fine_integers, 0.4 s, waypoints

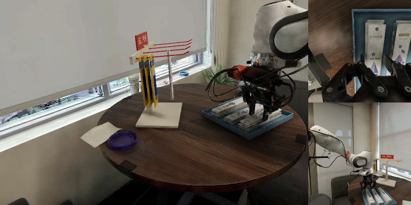R 505 -46 39, 1 0 -100, 96 -28 1, 47. Camera 302 626 386, 67 -63 -39, -71 -70 -9
50492,-4563,3942,25126,18787,79,4723

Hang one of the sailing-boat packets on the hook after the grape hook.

50749,-4541,4137,25136,18798,79,4691
